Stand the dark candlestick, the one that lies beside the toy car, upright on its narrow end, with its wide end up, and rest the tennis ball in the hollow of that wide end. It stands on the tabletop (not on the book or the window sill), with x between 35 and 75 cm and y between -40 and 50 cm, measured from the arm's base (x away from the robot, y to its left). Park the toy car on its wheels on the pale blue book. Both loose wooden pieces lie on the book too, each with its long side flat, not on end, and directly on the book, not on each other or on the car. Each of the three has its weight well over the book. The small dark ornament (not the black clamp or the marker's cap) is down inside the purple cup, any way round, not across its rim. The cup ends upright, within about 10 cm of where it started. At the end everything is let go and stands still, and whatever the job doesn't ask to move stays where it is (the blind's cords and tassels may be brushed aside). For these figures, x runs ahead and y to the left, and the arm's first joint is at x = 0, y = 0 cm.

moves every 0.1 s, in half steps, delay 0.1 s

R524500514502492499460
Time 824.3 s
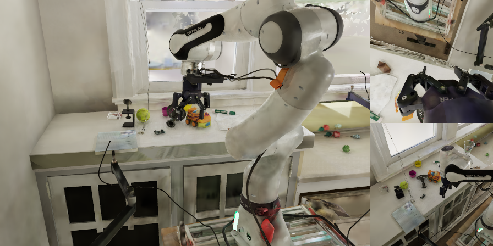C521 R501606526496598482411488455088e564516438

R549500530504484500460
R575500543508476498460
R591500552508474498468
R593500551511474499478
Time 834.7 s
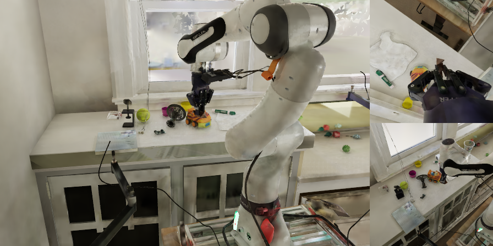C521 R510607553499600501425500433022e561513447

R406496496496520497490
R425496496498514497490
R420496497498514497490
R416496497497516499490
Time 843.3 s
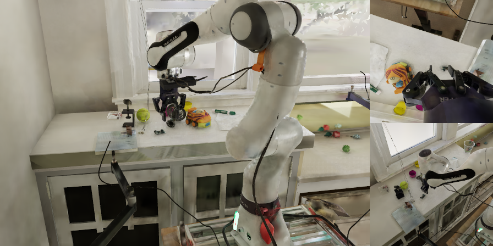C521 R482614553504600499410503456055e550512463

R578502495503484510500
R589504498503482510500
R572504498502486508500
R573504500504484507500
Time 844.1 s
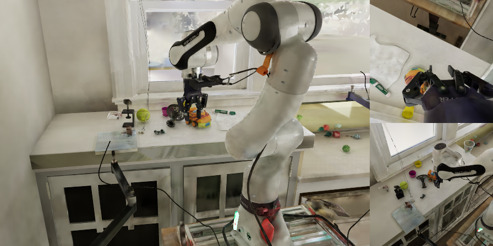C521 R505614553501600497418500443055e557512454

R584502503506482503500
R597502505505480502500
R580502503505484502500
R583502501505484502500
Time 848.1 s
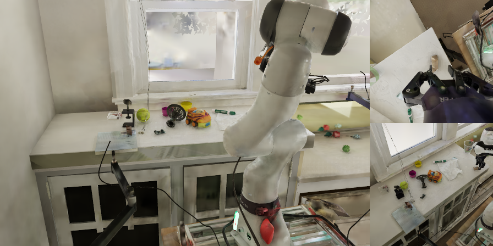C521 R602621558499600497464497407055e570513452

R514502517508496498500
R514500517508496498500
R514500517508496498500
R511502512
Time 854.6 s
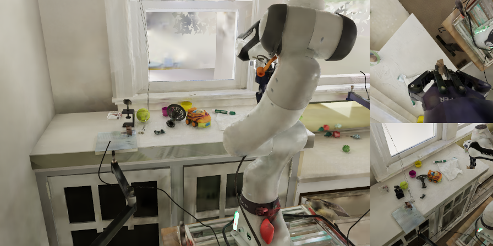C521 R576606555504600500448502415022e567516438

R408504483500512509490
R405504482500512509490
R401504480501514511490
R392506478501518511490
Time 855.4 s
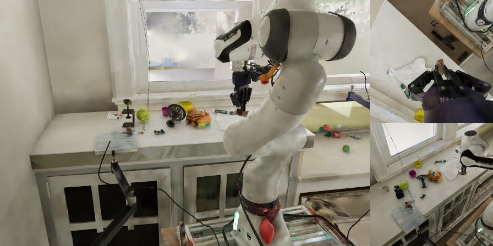C521 R552606551504600501436503424022e565517434

R410504482499512510490
R409504480498514508490
R406504479498514508490
R393504477498516508490
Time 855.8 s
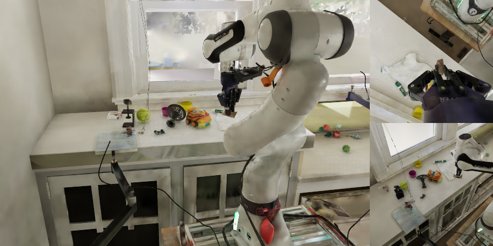C521 R540605549504600501430503428022e565517434

R409506480498512508490
R407506481498514508490
R405506482496516509490
R393506482496518509490
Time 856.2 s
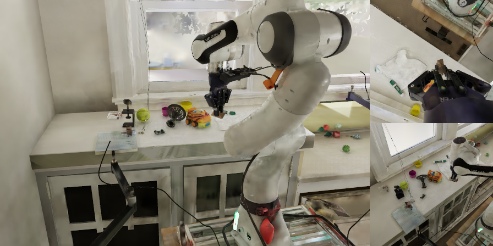C521 R528605546504600501425504434022e564517434

R409506489496514509490
R404506492498512508490
R399504495496514509490
R384504494496516509490
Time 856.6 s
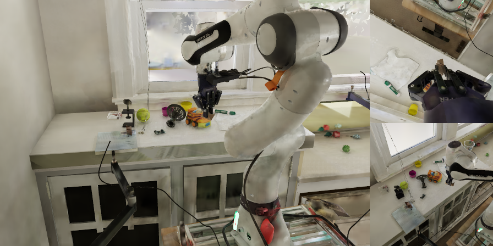C521 R517606542504600501420504440022e563517434

R401504499496512509490
R396506499496514509490
R393506498497514511490
R381506496497516511490
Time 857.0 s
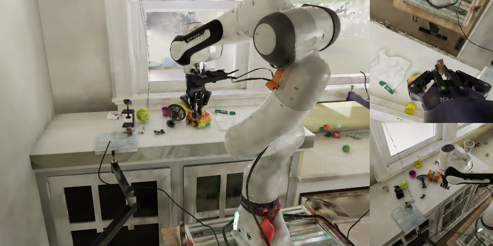C521 R506605540504600501416504446022e561516437

R398506498497512511490
R395506497496514509490
R391506497496516509490
R380506494496518509490
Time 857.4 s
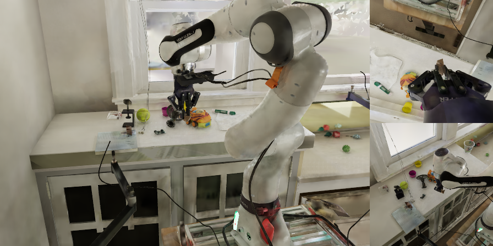C521 R494605538504600502413504452022e558514440

R394506495496514509490
R391508494494514510490
R389508494494514510490
R379508492494516510490
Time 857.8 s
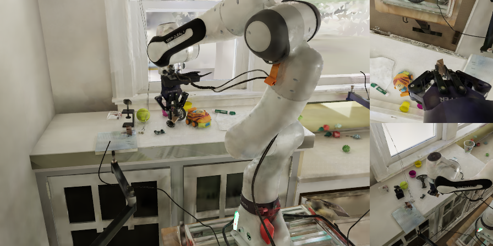C521 R483605536505600502409505459022e555513445

R393508494494512510490
R390512493494514510490
R388514492494516510490
R380516490494518510490
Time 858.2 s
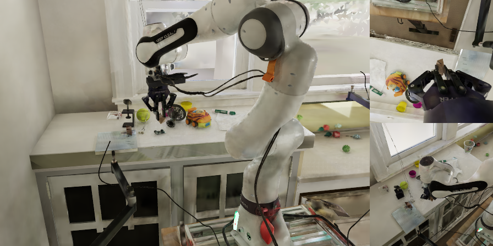C521 R471606534504600503406505465022e551513450

R397514492493512508490
R398524493493512508490
R397534496495514507490
R395542497497516506490
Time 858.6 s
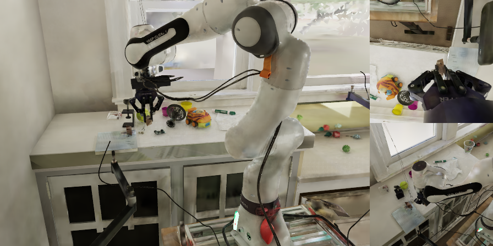C521 R458607531503600502404503473022e547512456

R408540499496512505490
R428548502496508505490
R446552505496506505490
R458554507496504505490
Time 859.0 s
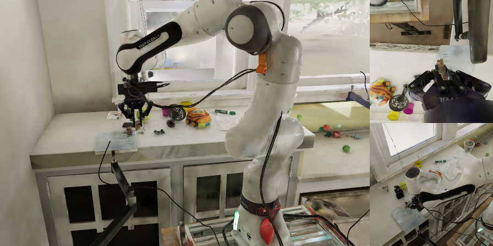C521 R449612530502600502402503479022e543513463

R464550506497502506490
R468544504497502506490
R471540502
R475536500
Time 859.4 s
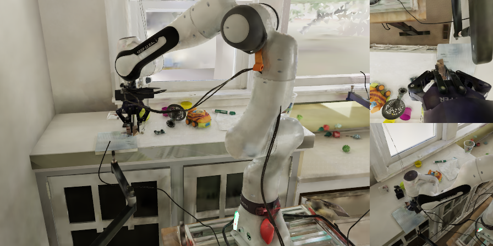C521 R446617531502600500402502480022e540513468

R477536499
R478536498
R479536500
R481530499
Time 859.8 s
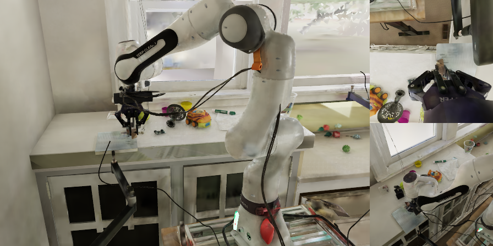C521 R445620530502600500402502481022e539514469

R484524500
R484518500
R484516500
R484516500
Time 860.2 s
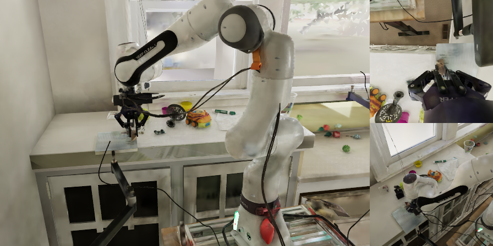C521 R445622530502600500402502481022e539514470

R484516500
R488514500
R494512501
R497506502
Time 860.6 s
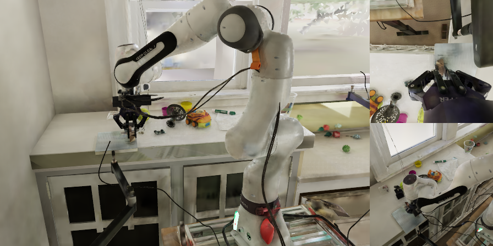C521 R443623530500600500402500481022e538514471

hold
hold
hold
hold
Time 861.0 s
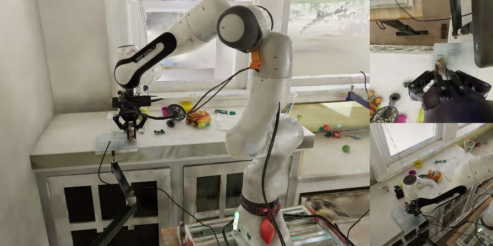C521 R443624530500600500402500481022e538514472

R501498502500500500520
R500498500500500500520
R500498500500500500520
R500498500500500500513
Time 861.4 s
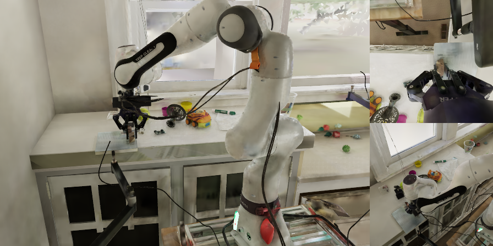C521 R443624530500600500402500481034e538514472

hold
hold
hold
R504466503499504498508
R507432505497508499508
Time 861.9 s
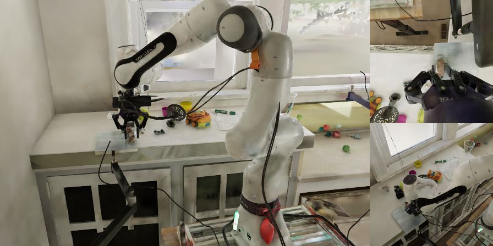C521 R443624531500600500402500481044e538514472

R521428513492524498505
R535432517487538498500
R546454520483546498500
R550472524481550499500
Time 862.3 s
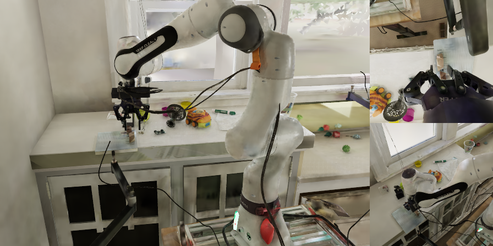C521 R445616534500600499400500492050e540514471

R553484525479552500500
R552490523479554503500
R552490523479554503500
R551490522480554505500
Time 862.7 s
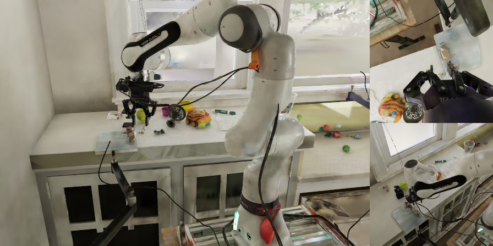C521 R452614541498600492402499518050e541513471

R550492520480554505500
R551494517481554506500
R553500516481554506500
R552504515482554508500
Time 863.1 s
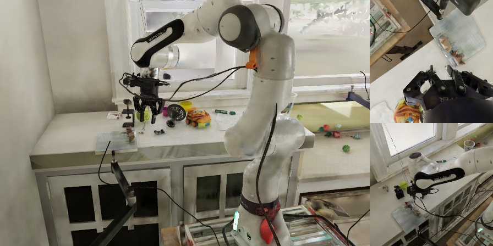C521 R458614547492599486410499544050e542513473

R550508516483554510500
R547512515484554512500
R541518516488550511500
R535520513491546512500
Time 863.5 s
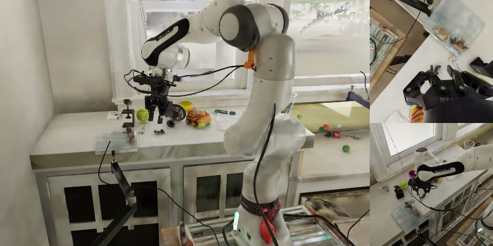C521 R465616552484597481425501566050e544513473

R528518509492540511500
R519510501495528507500
R515506498495524507500
R512504498497520506500
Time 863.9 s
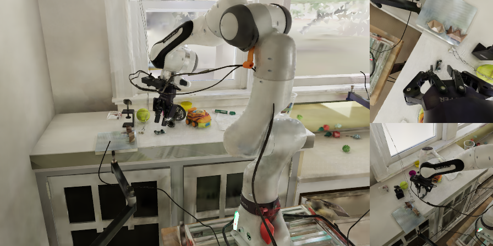C521 R469620555478596481437501578050e545513473

R512504498498520508500
R513504499498520508500
R516504500498522508500
R516504500497522506500
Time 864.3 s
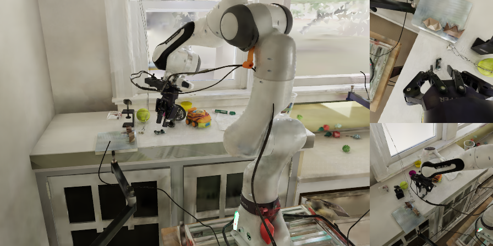C521 R471621556474595482444501583050e545513473

R512502498497516506500
R508498493498510505500
R504496491498506505500
R501494490498506505500
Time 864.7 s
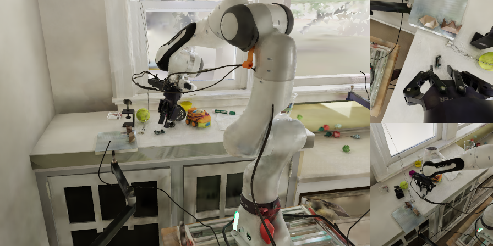C521 R472622558472595483449501586050e546513473

R501494490500506504500
R502494492500504504500
R504496491
R503496494
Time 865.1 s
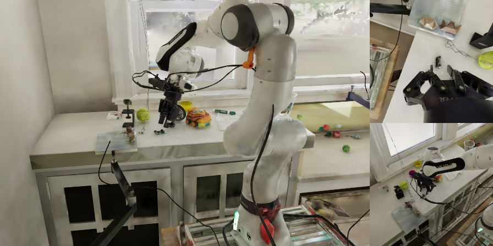C521 R472622557471594483451500587050e546513472

R500498496
hold
hold
hold
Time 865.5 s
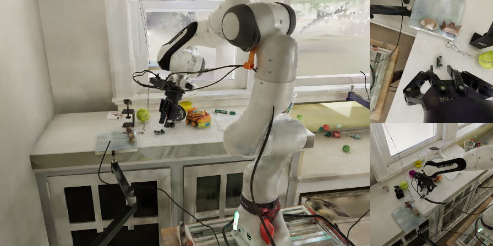C521 R473621556470594484452500587050e546513470

hold
hold
hold
hold
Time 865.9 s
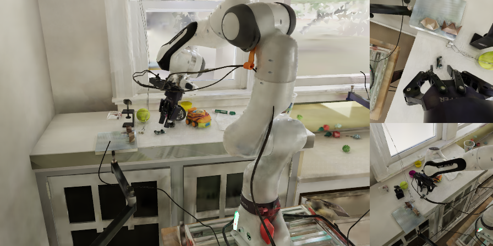C521 R473622556470594484451499587050e546513470

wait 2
R496514500
R490528499497502499500
R489534497
R489534497
R492526498
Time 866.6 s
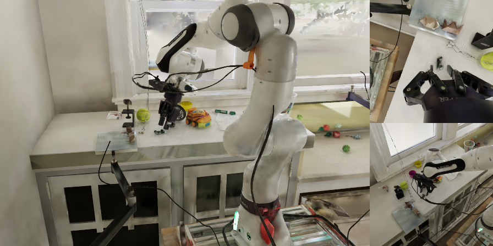C521 R472624556470594483451500587050e546513471

R492518498
R493512499
R495510498
R495508498500502500460
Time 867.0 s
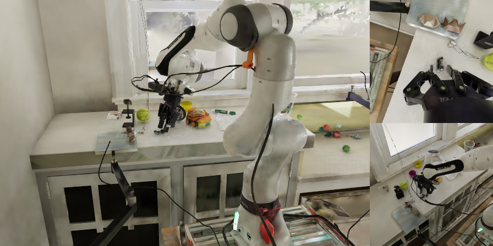C521 R471627556470594483451500587050e545513473

R495506498500502500460
R496504497500502500460
R496504497500502500464
R496504497500502500474
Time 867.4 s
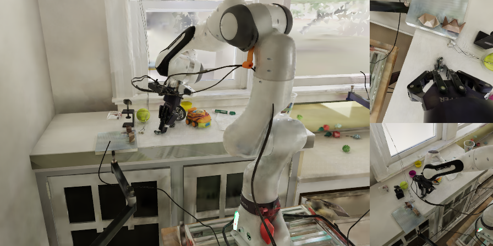C521 R471627556470594483452500587023e545513473

R496504497500500500480
R496504497500500500480
R498504497499500498480
R499504498
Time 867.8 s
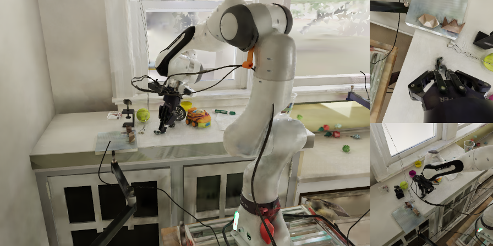C521 R471627556470594484452500587020e545513473

hold
hold
hold
R502482499
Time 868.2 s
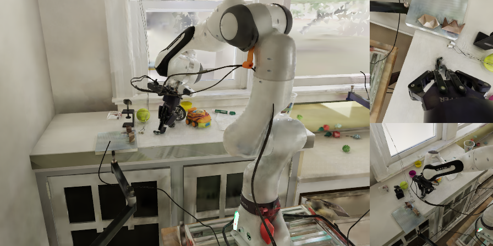C521 R471627555470594484452500588020e545513473

R503462501
R503434501
R505408502
R509416500
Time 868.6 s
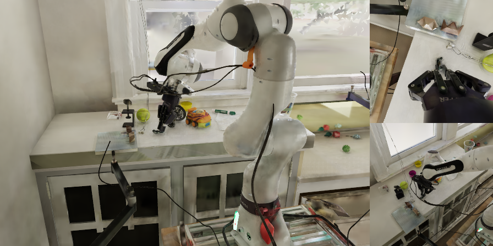C521 R470625555469594483452500588020e545513473

R512434498
R514458497
R516472496
R515478498
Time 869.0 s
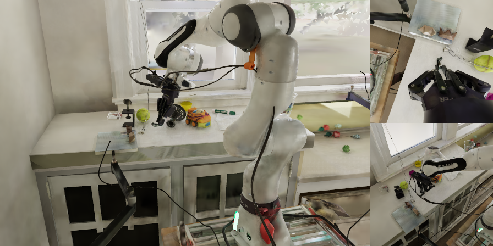C521 R469618556468593484453499588020e546513470

R513478499
R509482500
R504490500
hold
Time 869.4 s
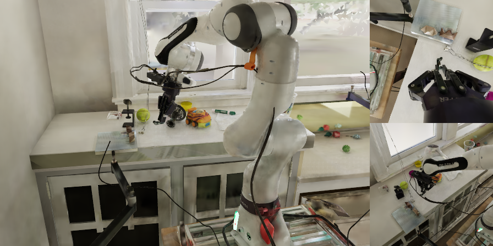C521 R471615555470594483452500588020e547512469

hold
R501504502
R501504502
R501504502
R500504500
R500504500
R497504499
R497504499
R497504499
R500494512504490495490
R501482522506480490490
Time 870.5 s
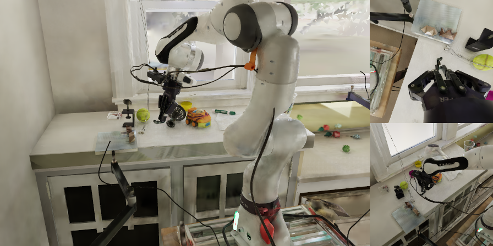C521 R471615555471594483452500588020e547512468

R501466538512468484490
R497454552514458483490
R495448560515454482490
R492448564517450481490
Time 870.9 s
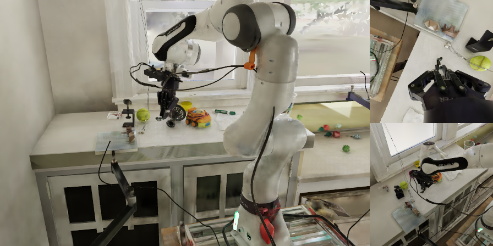C521 R473611559482597486440500580020e546513470

R492450567518450483490
R492452567518448483490
R492456567519448485490
R492458567520448487490
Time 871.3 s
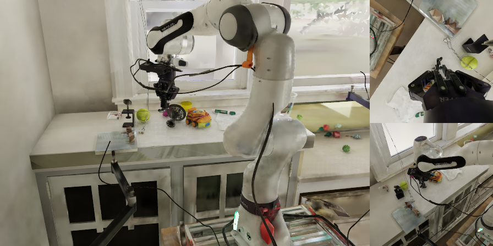C521 R474603568495600493423500564020e544513475

R490464568523448487490
R489468566523448487490
R488476569524446489490
R484482573525446491490
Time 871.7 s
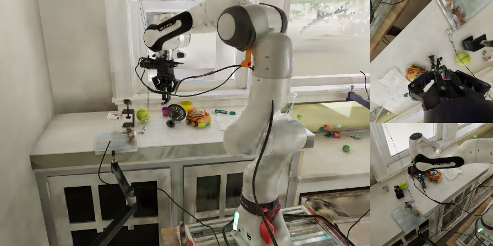C521 R476598577503600505410501544020e543514478

R482492579527446494490
R482500581529446498490
R482508581530446499490
R486514581531446498490
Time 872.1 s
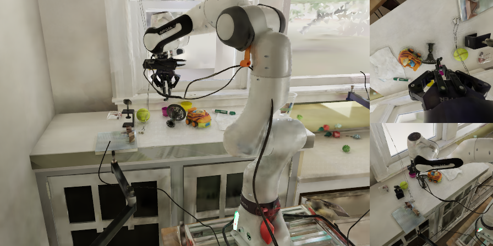C521 R475596588505598518402501521020e543515480

R493522577532446500490
R495528574531446501490
R497534568531446503490
R496536566532446505490
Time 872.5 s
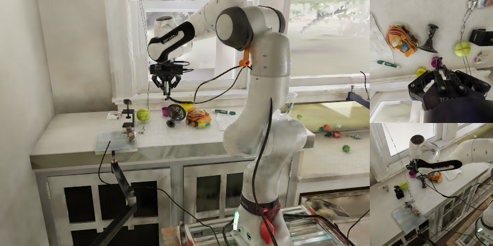C521 R475599599499595533400500496020e543515481

R498538561531450506490
R497534552529454507490
R497530543525462507490
R495518528517472506490
